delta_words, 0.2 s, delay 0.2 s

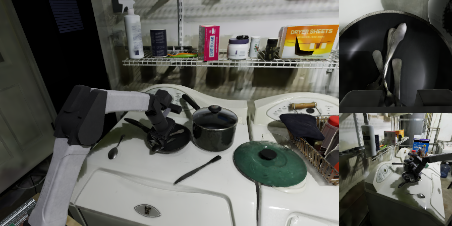R -52 516 613, 25 91 34, 80 0 -60, 10. Camera 542, -2 50 86, 100 5 0

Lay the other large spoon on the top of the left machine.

R right 1 up 48 away 2 tipaway 2 tipright 1 close 10
